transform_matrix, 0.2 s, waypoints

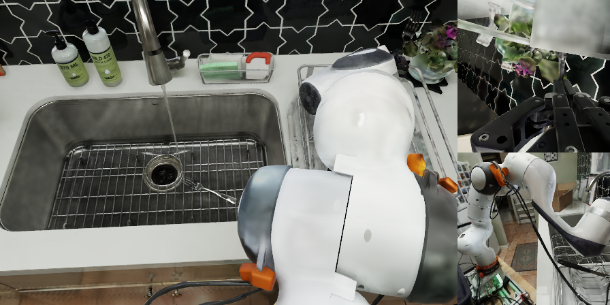R 257 -786 171, -16 -96 -22, 97 -12 -20, 5. Camera 129 -10 764, 36 -40 -84, -75 -66 -1
matrix: -0.162 0.973 -0.163 0.257 0.248 -0.120 -0.961 -0.786 -0.955 -0.196 -0.222 0.171; gripper: 0.005

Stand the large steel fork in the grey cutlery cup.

matrix: -0.168 0.970 -0.175 0.256 0.240 -0.132 -0.962 -0.782 -0.956 -0.203 -0.211 0.170; gripper: 0.000
